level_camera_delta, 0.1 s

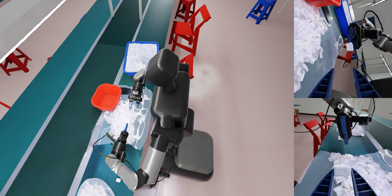R -119 1071 579, -19 16 -97, -98 -10 17, 30. L -155 1062 430, 19 17 97, 28 -95 11, 35. Camera 1203, 0 84 54, 100 0 0

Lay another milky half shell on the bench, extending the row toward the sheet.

R489497477488501501495 L507495538510499485499
